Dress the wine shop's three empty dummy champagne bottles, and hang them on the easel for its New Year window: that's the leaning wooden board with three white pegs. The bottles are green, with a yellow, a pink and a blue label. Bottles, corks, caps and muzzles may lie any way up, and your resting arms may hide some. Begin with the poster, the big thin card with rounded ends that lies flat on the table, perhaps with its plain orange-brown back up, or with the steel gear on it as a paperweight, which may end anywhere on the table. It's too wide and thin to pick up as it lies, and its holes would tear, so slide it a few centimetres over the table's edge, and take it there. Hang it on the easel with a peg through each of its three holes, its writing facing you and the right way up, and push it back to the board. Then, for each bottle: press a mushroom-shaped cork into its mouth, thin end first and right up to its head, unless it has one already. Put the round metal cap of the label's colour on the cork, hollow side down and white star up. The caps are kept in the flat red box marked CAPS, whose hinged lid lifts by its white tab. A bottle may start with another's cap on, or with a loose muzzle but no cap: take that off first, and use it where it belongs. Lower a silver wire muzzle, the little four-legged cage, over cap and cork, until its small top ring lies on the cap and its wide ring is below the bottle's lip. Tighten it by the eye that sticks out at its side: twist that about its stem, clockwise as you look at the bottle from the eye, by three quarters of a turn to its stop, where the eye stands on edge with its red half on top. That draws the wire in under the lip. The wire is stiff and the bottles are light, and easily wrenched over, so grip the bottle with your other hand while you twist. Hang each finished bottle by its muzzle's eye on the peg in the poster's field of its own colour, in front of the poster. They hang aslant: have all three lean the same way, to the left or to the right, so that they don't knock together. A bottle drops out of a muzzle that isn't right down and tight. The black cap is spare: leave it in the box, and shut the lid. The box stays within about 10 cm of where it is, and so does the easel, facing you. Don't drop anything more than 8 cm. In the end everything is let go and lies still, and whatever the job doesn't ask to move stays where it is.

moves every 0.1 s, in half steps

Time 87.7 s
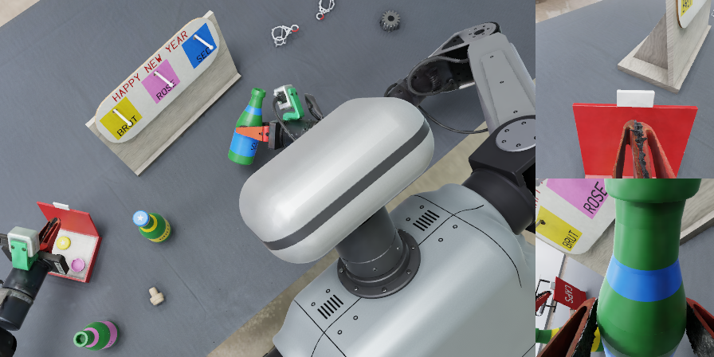C576 R491737333410534526543578545051 L403737287520540590598500478000

R477510440552482496490
R478510441553482495490
R479510444552484493490
R480512448553486492490
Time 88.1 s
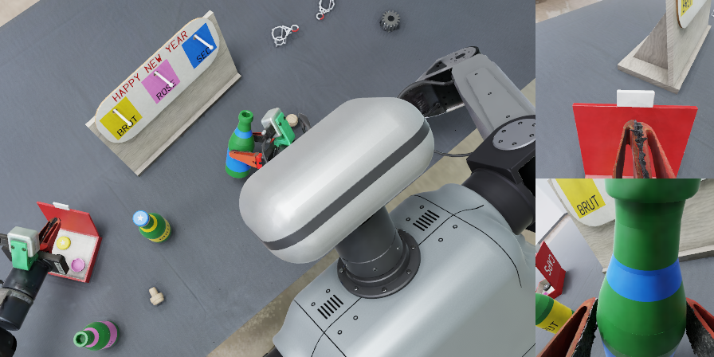C576 R488739325408528529539548578051 L403737287520540590598500478000

R484514451553488489490
R485516452551490488490
R486516457549490488490
R488516461546490488490
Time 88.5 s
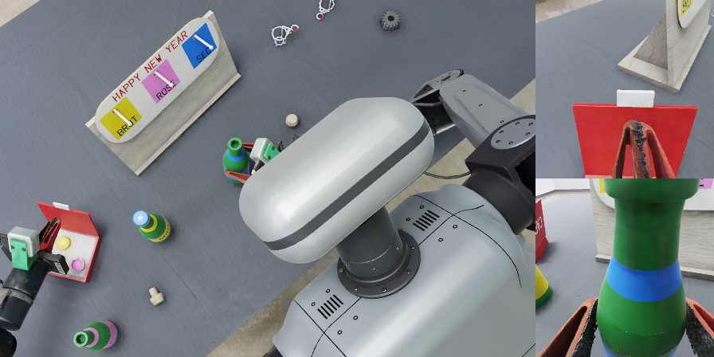C576 R485742319409525532535509593051 L403737287520540590598500478000

R493510474525496495490
R497504482
R498500490
R498498493
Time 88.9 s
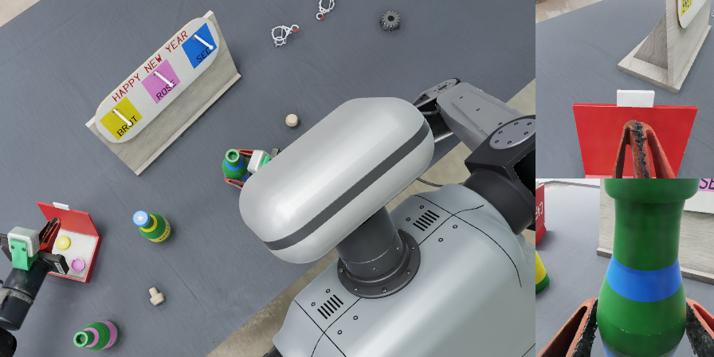C576 R485744316409525533534502594051 L403737287520540590598500478000

R499498494
R498498496
hold
hold
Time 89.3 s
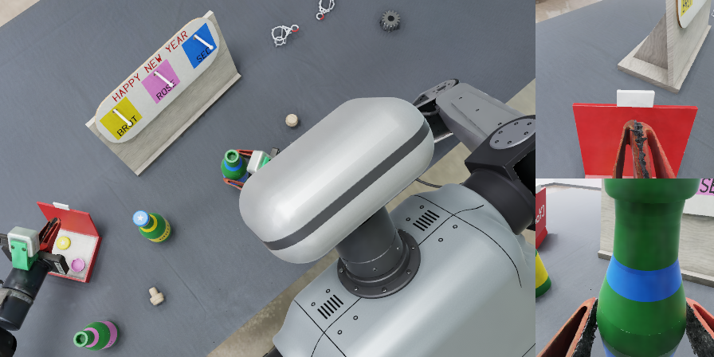C576 R485743316409524533534503594051 L403737287520540590598500478000

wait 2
R501512498
R500524497
R500532497
R500528497
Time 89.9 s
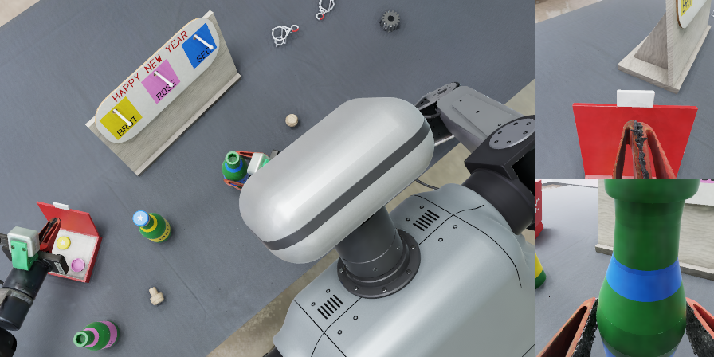C576 R485747316409524534535502594051 L403737287520540590598500478000

R500520497
R501512496
R498510496
R498510496
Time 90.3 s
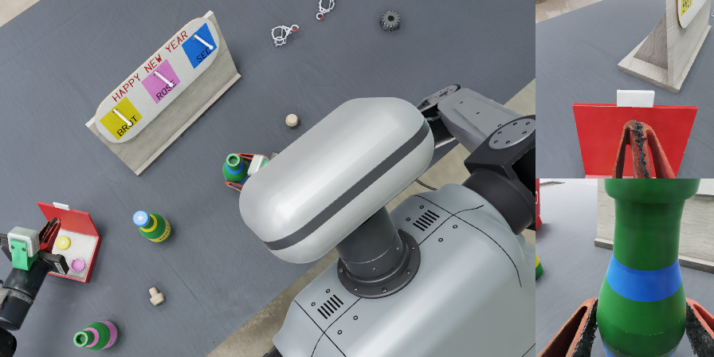C576 R485750316409524534535502594051 L403737287520540590598500478000

R500506497
hold
R500502497497498500528
R500502497497498500528
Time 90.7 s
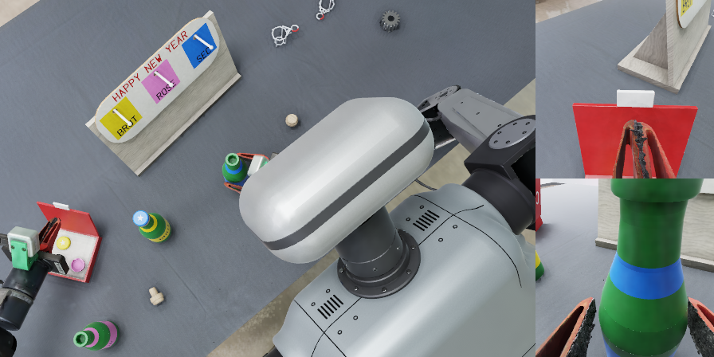C576 R484750316409524533535503594065 L403737287520540590598500478000

R500502500498498499522
hold
hold
hold
hold
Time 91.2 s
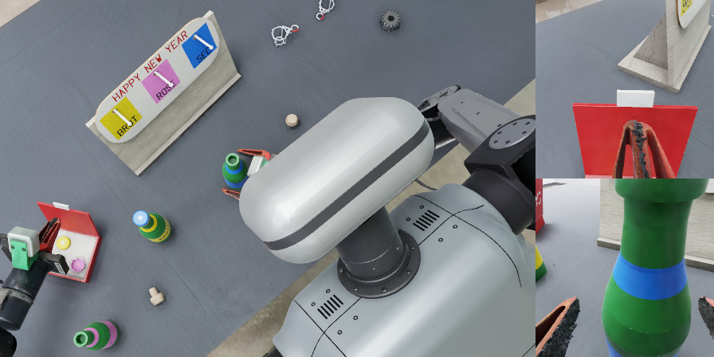C576 R484751316408524533534503594077 L403737287520540590598500478000

hold
hold
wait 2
R508496496
R516490493
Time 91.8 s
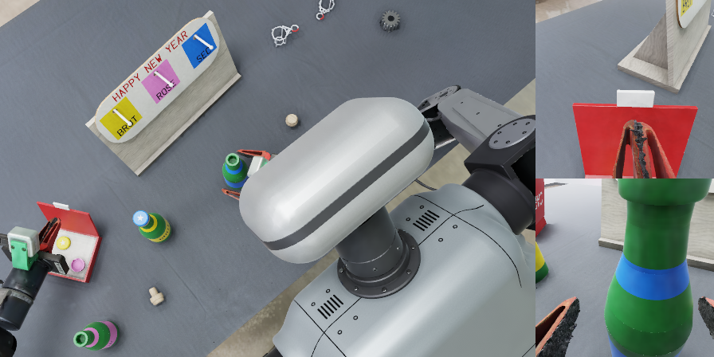C576 R485750315408524532534504594077 L403737287520540590598500478000

R532482490
R547480487
R562486494495502493467
R570494503490502487467
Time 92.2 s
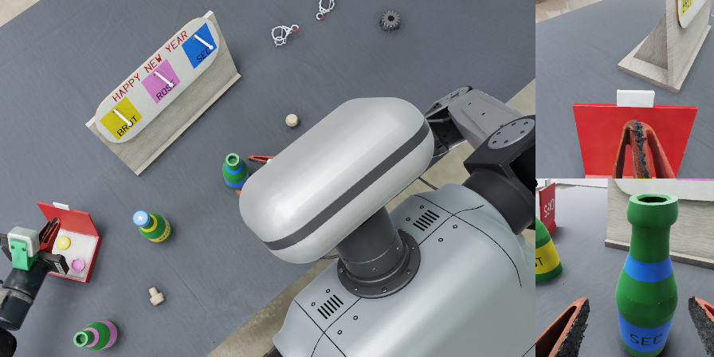C576 R493745312408526531533506594056 L403737287520540590598500478000

R577508542483506473480
R582516574478512464500
R575508605489514463500
R566502615498512462500
